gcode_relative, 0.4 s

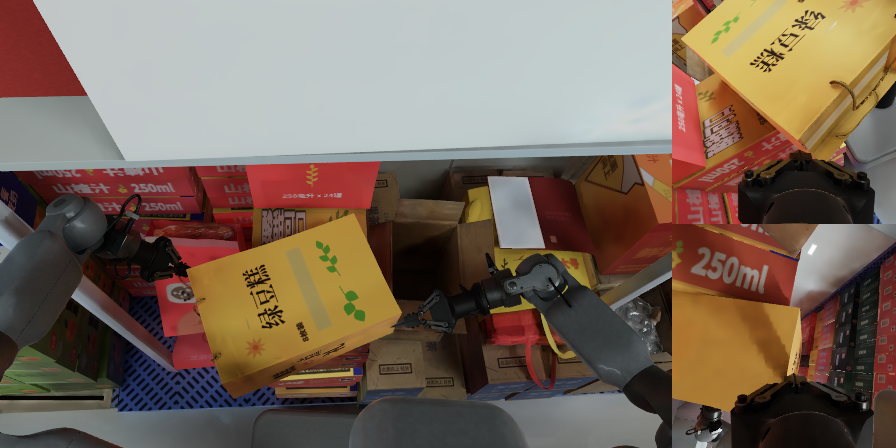R 358 -70 -64, -27 92 -29, -92 -33 -21, 0. L 443 345 -53, 2 -58 -81, -90 35 -27, 0. Camera 33 57 1077, 43 0 -90, 4 -100 2

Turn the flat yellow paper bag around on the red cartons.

T1 G91 G1 X20.4 Y-2.7 Z3.4 A-0.7 B-2.2 C-0.5 S0.0
T2 G91 G1 X-17.4 Y0.9 Z3.5 A1.4 B1.3 C-2.6 S0.0
